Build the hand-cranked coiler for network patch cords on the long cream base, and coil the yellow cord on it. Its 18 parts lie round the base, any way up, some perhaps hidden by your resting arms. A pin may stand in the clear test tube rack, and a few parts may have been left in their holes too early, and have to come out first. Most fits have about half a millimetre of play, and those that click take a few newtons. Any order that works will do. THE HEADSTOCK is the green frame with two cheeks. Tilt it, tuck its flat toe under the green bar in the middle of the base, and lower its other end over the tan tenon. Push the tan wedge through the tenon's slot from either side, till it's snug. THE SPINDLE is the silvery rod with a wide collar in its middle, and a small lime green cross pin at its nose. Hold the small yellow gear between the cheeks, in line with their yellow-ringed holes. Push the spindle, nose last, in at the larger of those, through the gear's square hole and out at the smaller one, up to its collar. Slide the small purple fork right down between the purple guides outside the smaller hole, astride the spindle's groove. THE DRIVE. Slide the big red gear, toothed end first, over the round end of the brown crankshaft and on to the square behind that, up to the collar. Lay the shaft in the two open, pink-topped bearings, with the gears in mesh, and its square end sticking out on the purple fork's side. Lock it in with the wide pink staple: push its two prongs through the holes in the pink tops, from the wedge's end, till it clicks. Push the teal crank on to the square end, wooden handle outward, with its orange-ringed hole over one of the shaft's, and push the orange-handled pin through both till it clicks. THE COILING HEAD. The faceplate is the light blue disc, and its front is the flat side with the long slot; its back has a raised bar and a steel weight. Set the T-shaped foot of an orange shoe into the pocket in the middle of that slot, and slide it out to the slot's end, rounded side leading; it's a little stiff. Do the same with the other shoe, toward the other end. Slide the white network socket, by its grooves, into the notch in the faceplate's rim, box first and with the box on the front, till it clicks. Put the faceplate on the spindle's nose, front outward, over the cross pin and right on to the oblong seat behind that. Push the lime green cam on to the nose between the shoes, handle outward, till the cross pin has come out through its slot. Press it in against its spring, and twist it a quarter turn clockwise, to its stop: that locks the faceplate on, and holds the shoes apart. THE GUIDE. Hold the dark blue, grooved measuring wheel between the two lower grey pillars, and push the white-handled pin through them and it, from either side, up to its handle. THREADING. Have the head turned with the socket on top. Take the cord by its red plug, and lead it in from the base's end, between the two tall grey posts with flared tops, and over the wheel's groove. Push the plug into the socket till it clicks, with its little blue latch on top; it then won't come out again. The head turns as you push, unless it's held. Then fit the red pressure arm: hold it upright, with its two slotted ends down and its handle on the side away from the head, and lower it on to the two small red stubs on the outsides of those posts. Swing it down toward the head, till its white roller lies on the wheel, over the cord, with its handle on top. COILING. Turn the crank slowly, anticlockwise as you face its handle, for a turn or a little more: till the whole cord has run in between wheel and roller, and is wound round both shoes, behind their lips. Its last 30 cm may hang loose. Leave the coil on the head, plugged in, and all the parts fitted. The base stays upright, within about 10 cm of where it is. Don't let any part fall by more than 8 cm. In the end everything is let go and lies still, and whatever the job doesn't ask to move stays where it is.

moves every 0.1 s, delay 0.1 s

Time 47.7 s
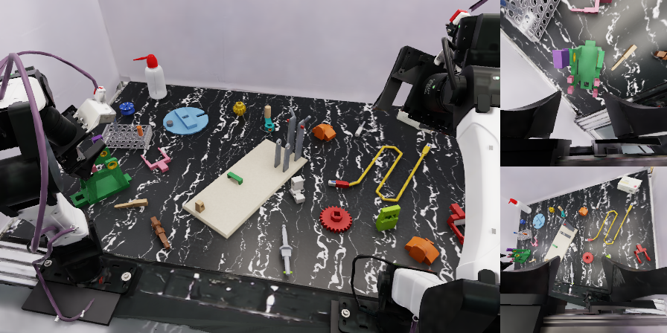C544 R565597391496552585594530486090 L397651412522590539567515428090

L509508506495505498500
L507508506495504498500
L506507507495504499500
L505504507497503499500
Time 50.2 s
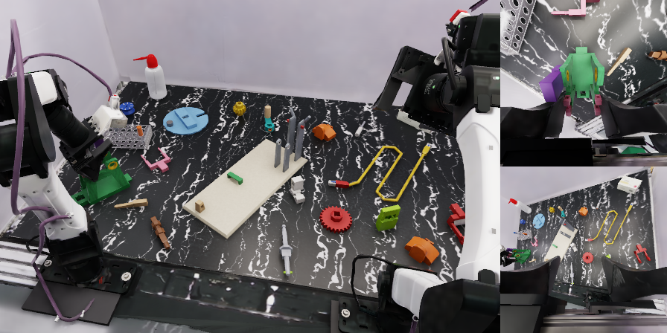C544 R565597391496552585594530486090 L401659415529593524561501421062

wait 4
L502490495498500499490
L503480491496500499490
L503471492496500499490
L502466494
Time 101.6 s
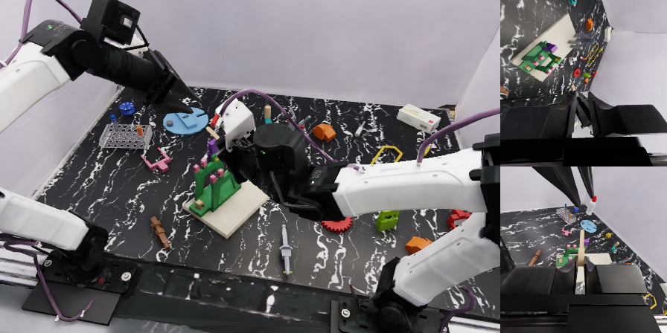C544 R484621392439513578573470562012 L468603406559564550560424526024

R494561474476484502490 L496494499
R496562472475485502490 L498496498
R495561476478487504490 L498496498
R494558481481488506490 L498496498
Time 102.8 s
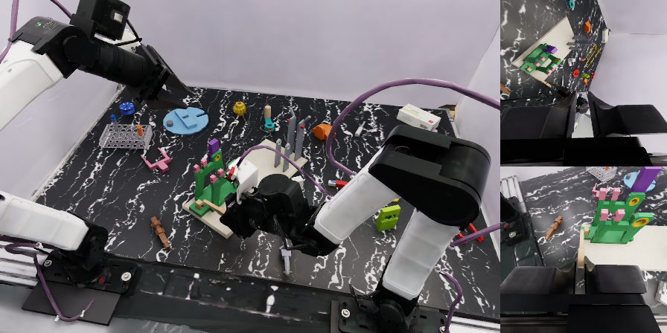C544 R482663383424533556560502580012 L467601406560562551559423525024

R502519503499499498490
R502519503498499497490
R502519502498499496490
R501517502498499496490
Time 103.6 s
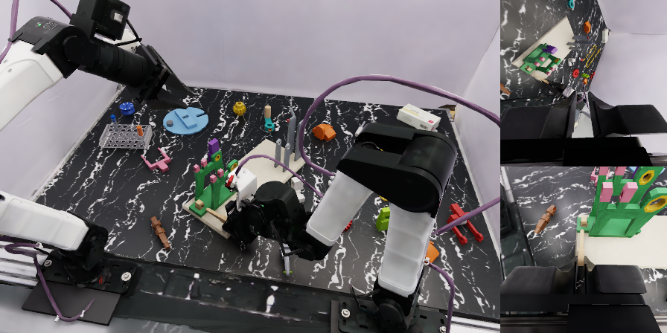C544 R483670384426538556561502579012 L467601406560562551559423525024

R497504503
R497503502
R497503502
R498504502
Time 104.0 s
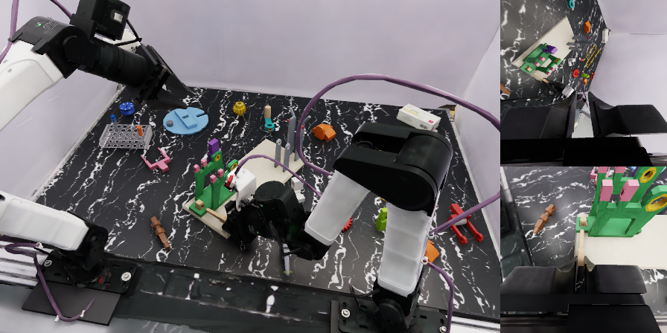C544 R482670385426538556561502579012 L467601406560562551559423525024

R498503502
R499502501
hold
hold
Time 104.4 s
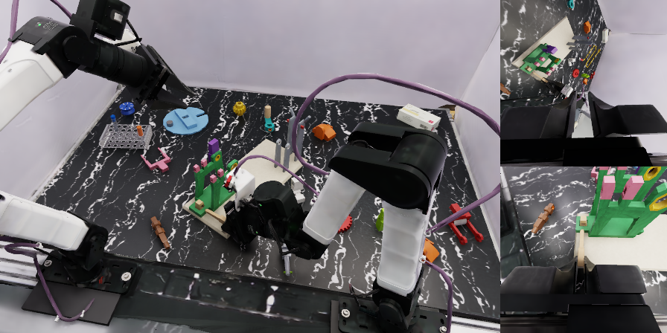C544 R482671385426538555560502580012 L467601406560562551559423525024

hold
hold
hold
R499502502
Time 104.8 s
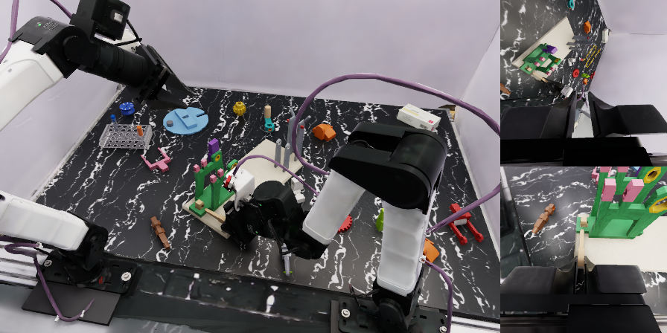C544 R482671385425538555560501580012 L467601406560562551559423525024

R497503504
R496503507
R496502506
R498500504
hold
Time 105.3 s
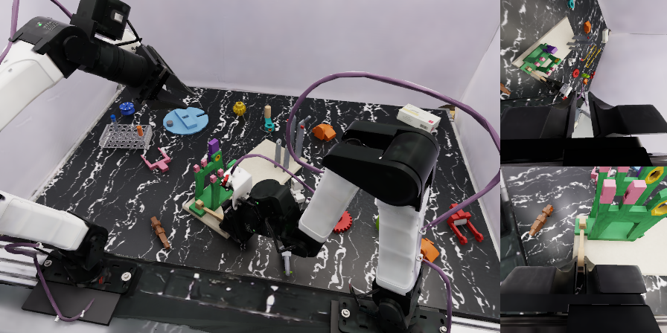C544 R480672387426538555560501580012 L467601406560562551559423525024

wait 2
R499500501
R498500502
R496500504
R496500504
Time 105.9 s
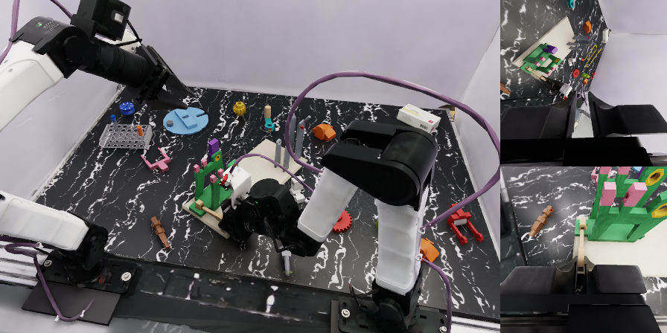C544 R480672387425537555560501580012 L467601406560562551559423525024

R496501504500501500490
R497502503
R498502502
R499501501
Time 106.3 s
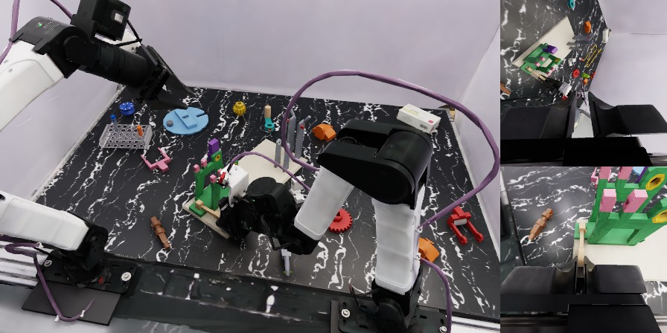C544 R478672389425537555560501580012 L467601406560562551559423525024

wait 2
R499501499
R499502498
R496502500
R494502504499501499490
R491501506
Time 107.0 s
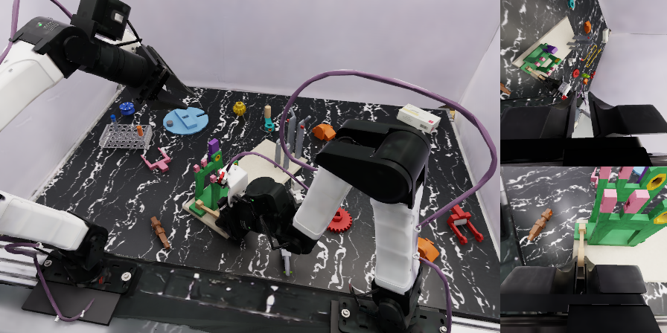C544 R478672389425537555560501580012 L467601406560562551559423525024

R491501506
R492501505499502498490
R492501505
R494500504
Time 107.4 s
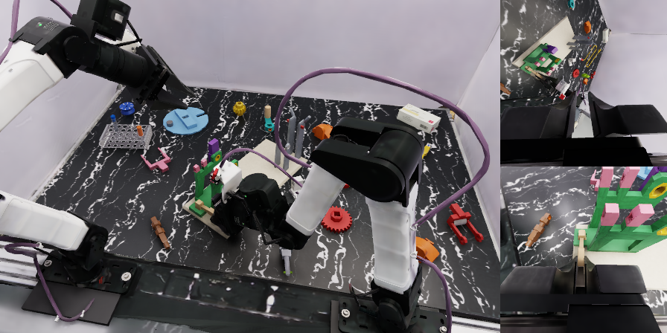C544 R475672392426538556560501580012 L467601406560562551559423525024

R494499503
R494498503
R492497504500502501490
R492497504
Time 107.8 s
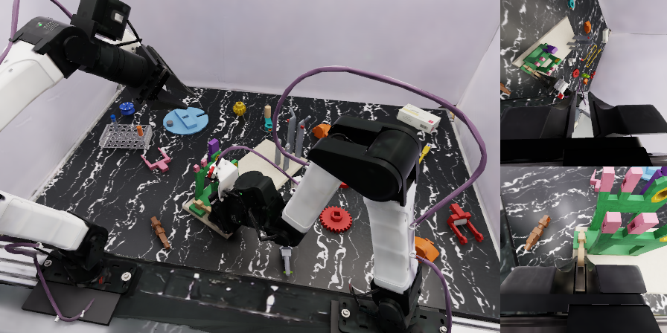C544 R474672392427539556561501580012 L467601406560562551559423525024

R492496504
R493497503
R494497503
R494496503
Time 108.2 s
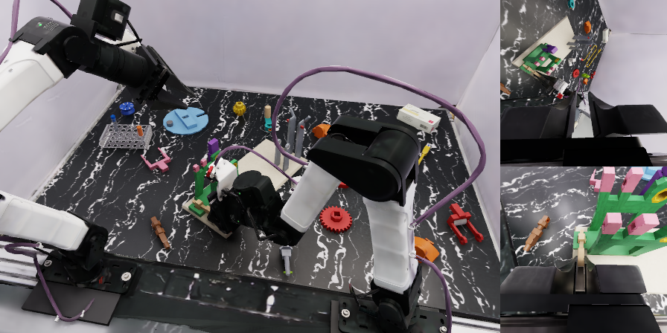C544 R473672393427539556561500579012 L467601406560562551559423525024

R494496503
R494496503
R494497502
R494496503
R494496503
R494496503
R494497503
R494496503
R494496503
R491490505503502505490
R487483508505503508490
R489489506505502507490
R492494504504502506490
R495497503500501501490
R499500502496501496490
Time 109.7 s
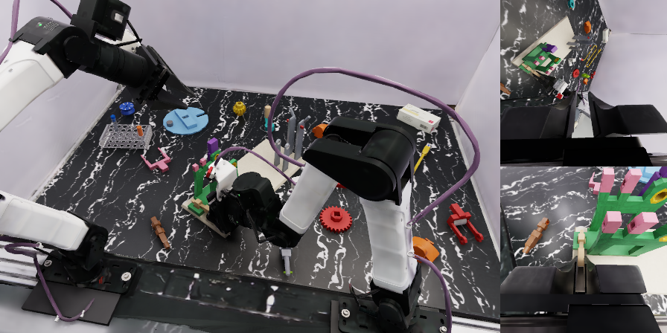C544 R473672393427537558562500579012 L467601406560562551559423525024

R498494503496501496490
R496488504497501497490
R492483503501500503490
R488477503505500509490
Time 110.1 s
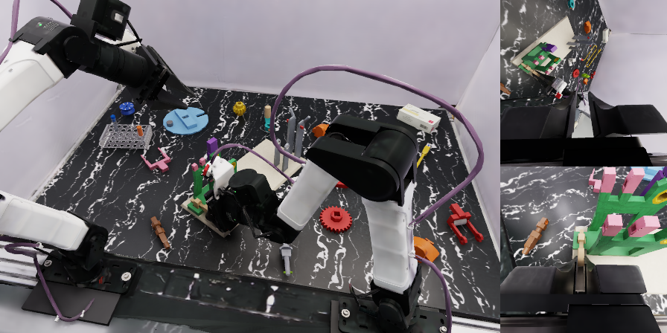C544 R472672394428541557562500578012 L467601406560562551559423525024

R490481503506500510490
R492484503506501510490
R493486503506501510490
R494489501506501509490
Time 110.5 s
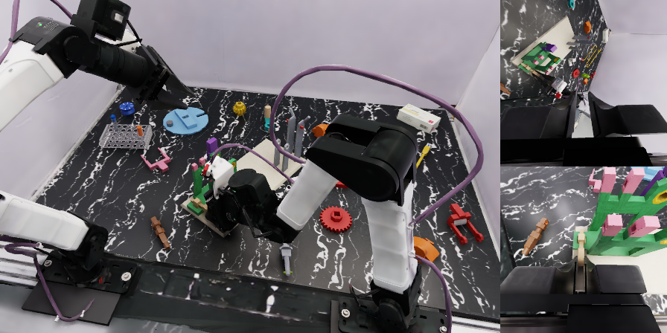C544 R472672394428539557562500578012 L467601406560562551559423525024

R495491501505501508490
R497490502502501505490
R498489503500501501490
R498489503
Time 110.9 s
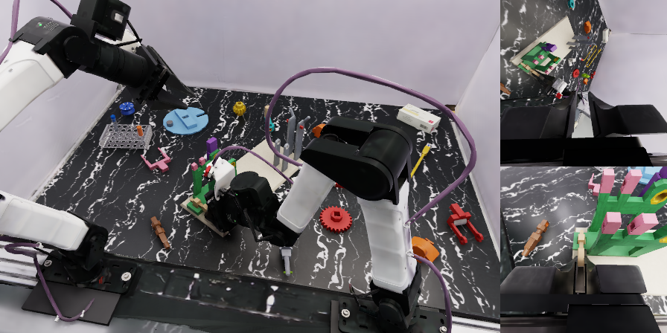C544 R472672394427537558562500578012 L467601406560562551559423525024

R498489502
R498489501
R497489501
R497489501
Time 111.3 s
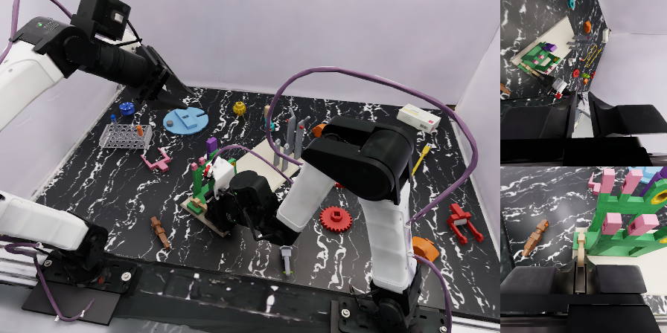C544 R472672394428538558562500578012 L467601406560562551559423525024

R497489501
R498489501
R498489502
R498489502501500503490
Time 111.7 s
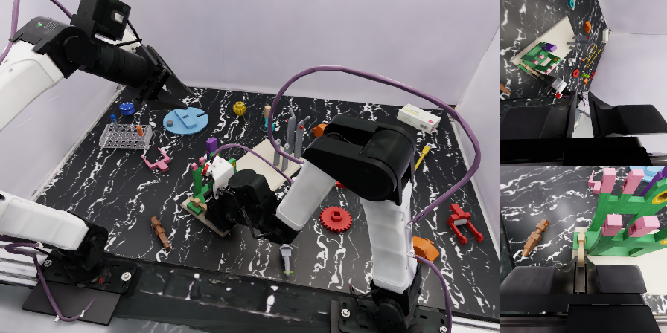C544 R472672394428540557562500578012 L467601406560562551559423525024

R498490502502500504490
R498490501502500504490
R497490501502500504490
R497490501502500504490
R498490501502500504490
R498490501502500504490
R498491501502500504490
R498491501502500504490
R497491501502500503490
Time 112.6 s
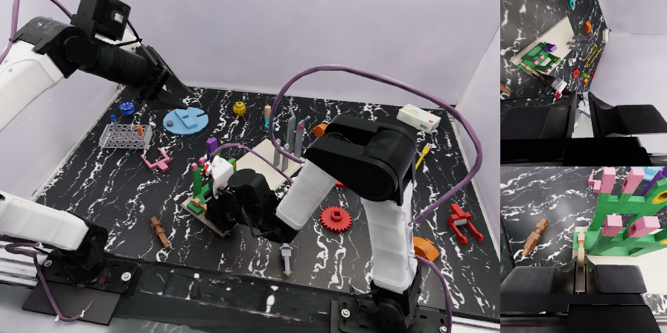C544 R472672394429540557563500578012 L467601406560562551559423525024

R497491502502500503490
R496491502502500503490
R497491503502500503490
R498494502502500502522
R499497501501500501522
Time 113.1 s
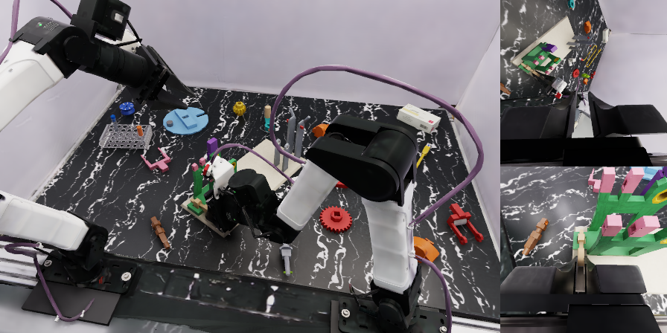C544 R472672394428540557562500578013 L467601406560562551559423525024

R499500500500500500520
R509530496495501490500
R515559492489501481500
R517568491487501478500
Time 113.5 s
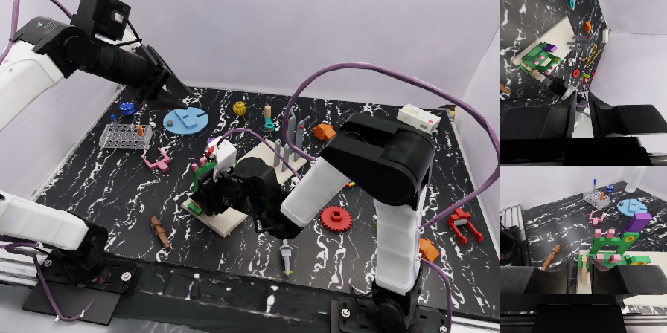C544 R467655396422519560562503579033 L467601406560562551559423525024

R518569492487501478500
R518569492487501478500
R518569492487501478500
R517569491487501478500
R517569491487501478500
R517565491487501479500
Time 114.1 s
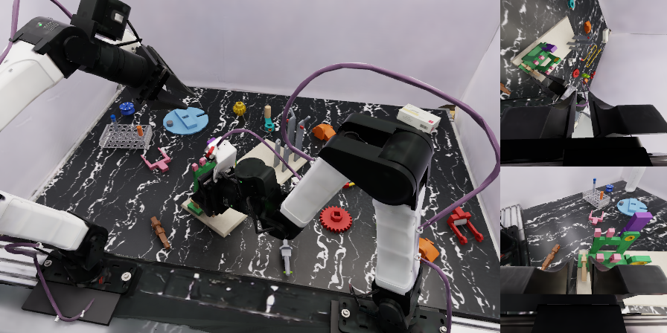C544 R468658396423522560562503578033 L467601406560562551559423525024

R517555492489501481500
R514541493491500485500
R512531494493500488500
R511526495494501490500
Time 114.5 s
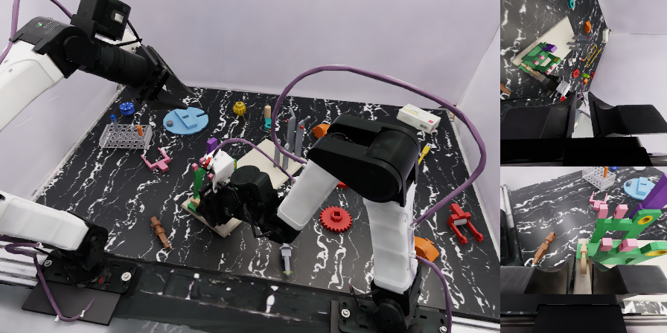C544 R469666395425531558562502579033 L467601406560562551559423525024

R510521496495501491500
R509516498496501493500
R507512499497501495500
R506509500498501496500
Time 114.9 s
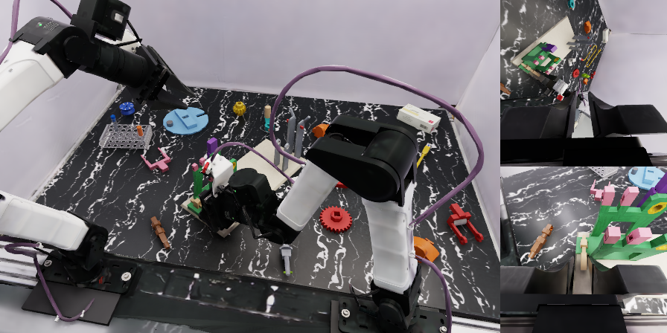C544 R470669394426536557561501579033 L467601406560562551559423525024

R506509500498501496500
R506509500498501496500
R506509499498501496500
R506509499498501496500
R506509500498501496500
R506509500498501496500
R506509499498501496500
R506509500498501496500
R506509500498501496500
R515506490497501494500
R525502481496500492500
R530491480495501492500
R526473482497500497500
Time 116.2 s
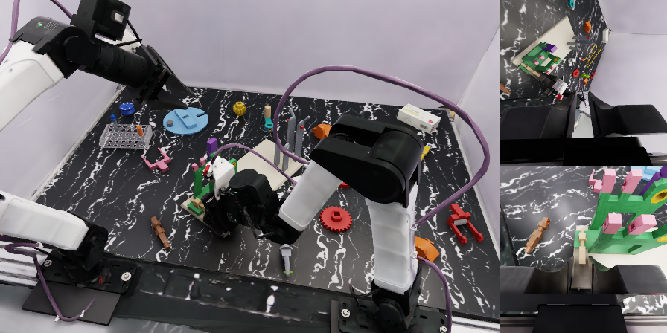C544 R476672391431544557563499577033 L467601406560562551559423525024

R509446494501498505500
R498430503503497510500
R492421514508496516521
R484413523513495522521
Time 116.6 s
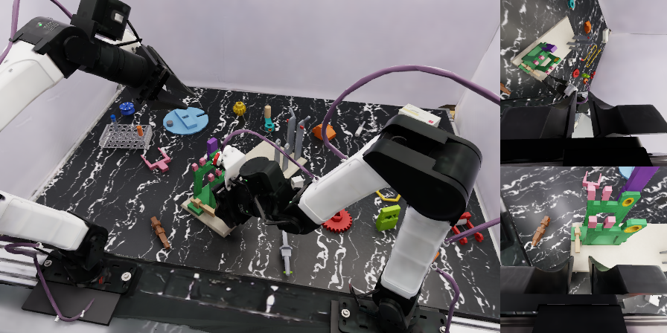C544 R480658392432542560566499575039 L467601406560562551559423525024

R484420529517494526515
R486429532520493527500
R491440536522493527500
R493451535523493525500
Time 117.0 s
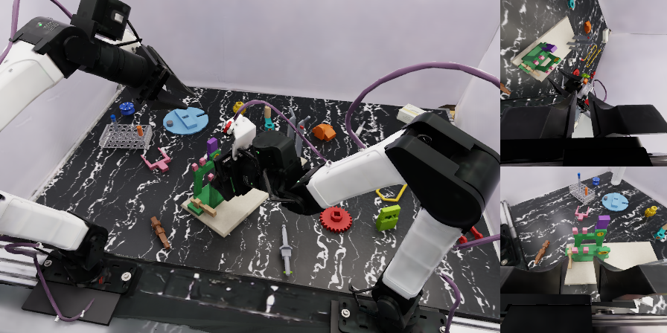C544 R481646402429527565567501574054 L467601406560562551559423525024

R495459530522493522500
R493461517519492519500
R492466508515492515500
R491472502512492511500
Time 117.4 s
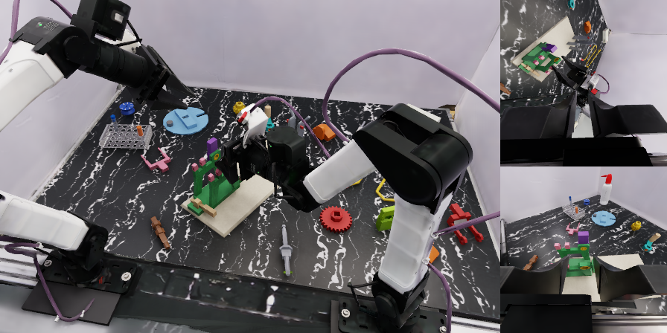C544 R482643414427510568569501573054 L467601406560562551559423525024

R492480500509493508500
R493485500507494507500
R494484500506494506500
R493482500506494506500
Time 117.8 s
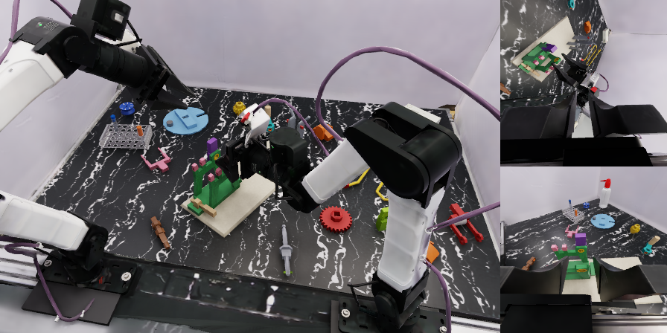C544 R483645416427509568568501573054 L467601406560562551559423525024

R493482500506494506500
R492483500506494506500
R492483500506494506500
R491479499507494507500
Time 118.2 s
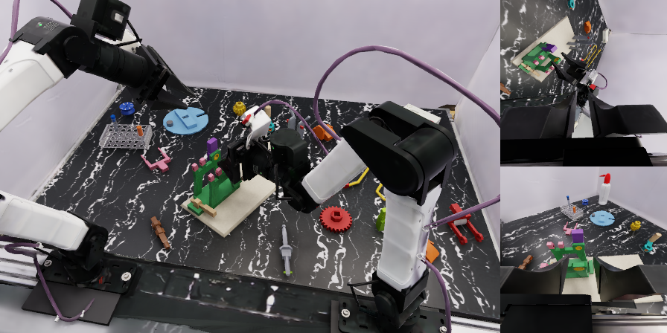C544 R484648417428512568569501573054 L467601406560562551559423525024

R491475499508494507500
R490473498508494508500
R489472498508494508500
R489472498508494508500
R490473498508494508500
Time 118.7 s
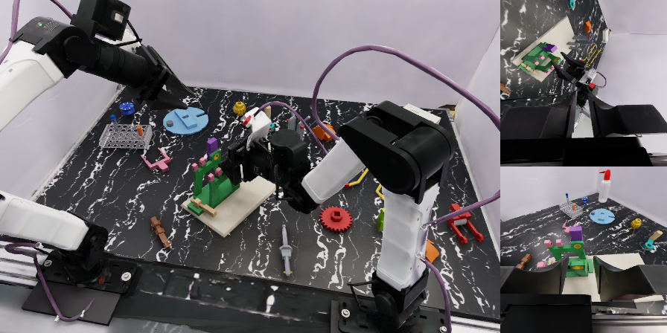C544 R484649417428512568569501573054 L467601406560562551559423525024

R491474498508495507500
R493478499507496506500
R495483500505498505500
R497489500503499503500
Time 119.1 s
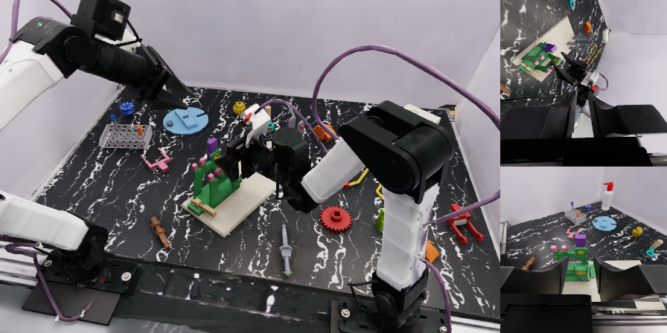C544 R481643416424504565565501576054 L467601406560562551559423525024

R500495500
hold
hold
hold
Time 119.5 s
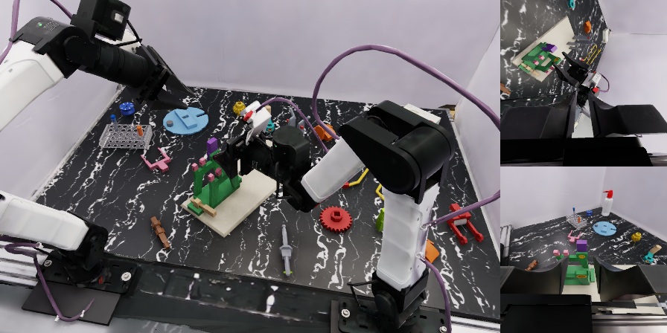C544 R481642417424502564564500576054 L467601406560562551559423525024

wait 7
R495501504499499502500
R490501507499497503500
R485501510499497504500
R483502511500497503500
R483503509500497502500
R487501505501497502500
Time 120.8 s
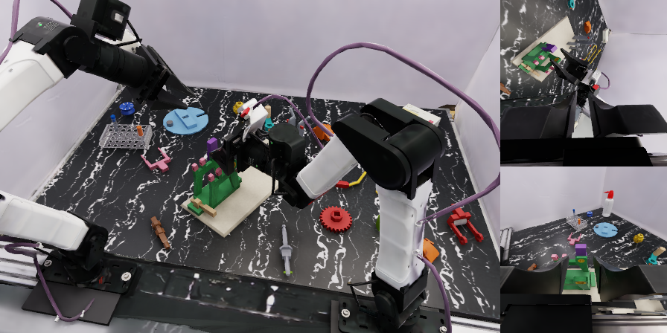C544 R478642420423501564564502577054 L467601406560562551559423525024

R488500504501497502500
R488502504501497502500
R487502505501497502500
R486501506501498502500
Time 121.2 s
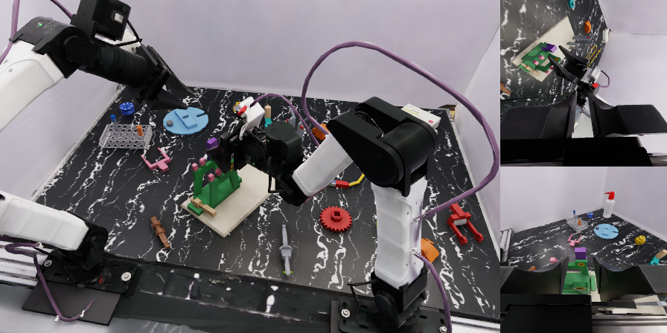C544 R476642421423500563563502577054 L467601406560562551559423525024

R487500505501498502500
R490500503
R493501502
R494503500
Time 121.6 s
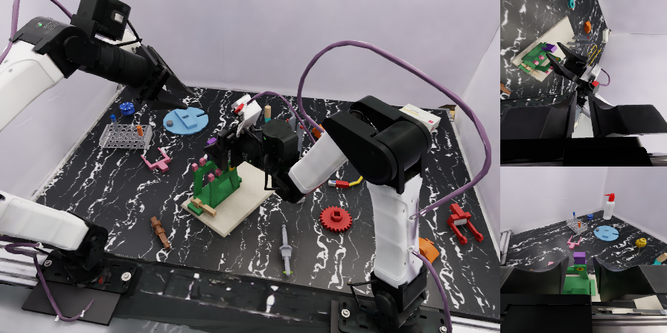C544 R475642423423499563563502577054 L467601406560562551559423525024

R494502500
R494502500
R494502500
R495500499
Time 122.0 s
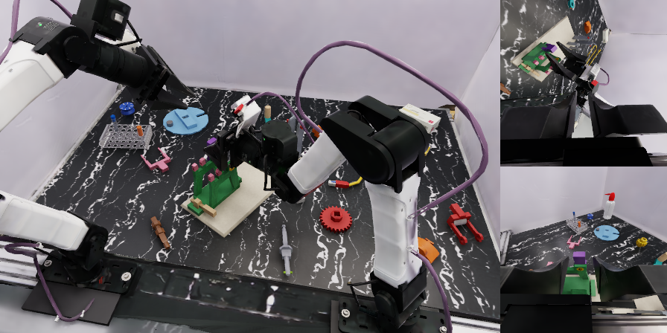C544 R475643423423500563563503577054 L467601406560562551559423525024

R496498498
R497498498
R498499498
hold
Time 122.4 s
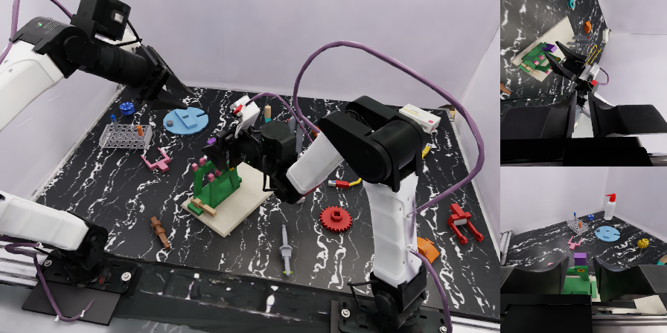C544 R474642423422498562562503578054 L467601406560562551559423525024

hold
hold
R500501500500500499460
R500501500500500499460
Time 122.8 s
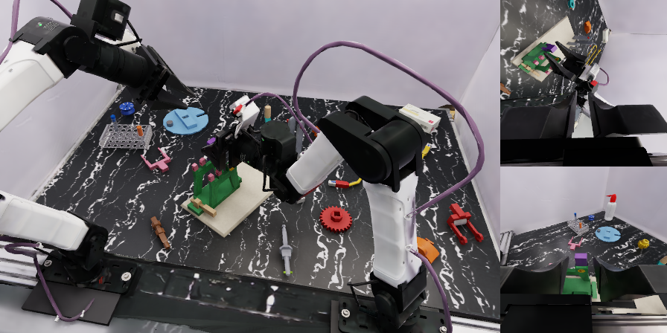C544 R474642423422498562562503578048 L467601406560562551559423525024

R500501500500500500460
R500501500500500499477
R500501500500500499477
R500501500500500500477
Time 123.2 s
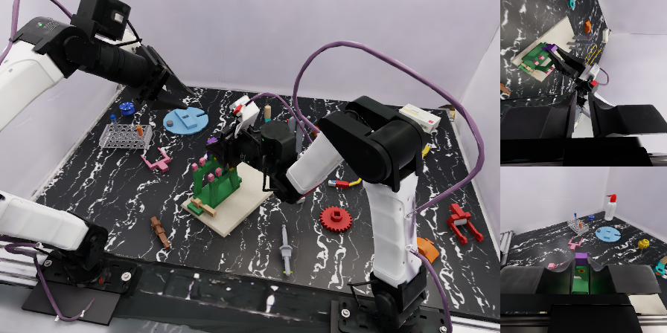C544 R473642423422498562562503578024 L467601406560562551559423525024

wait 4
R502497501
R503494502501501500490
R503491502502501501490
R503487502
R503488502
R503488502
R503488502
R503488502
R503488502
R503488502
R502488502
R502489501
R501489501502500502490
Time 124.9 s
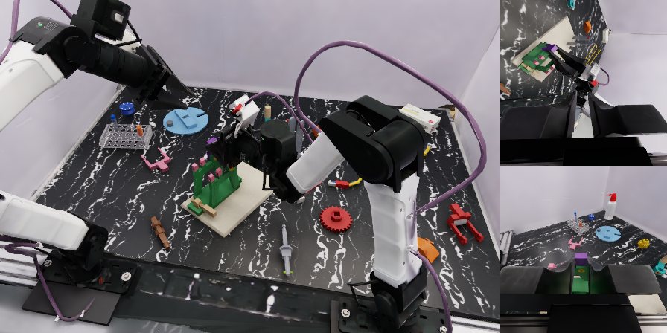C544 R474642423422499562562503578024 L467601406560562551559423525024

R500489501503500503490
R500489501503500503490
R500490501503500503490
R500490501503500503490
R500490500503500503490
R500490500503500503490
R500490500503500503490
R500490501503500502490
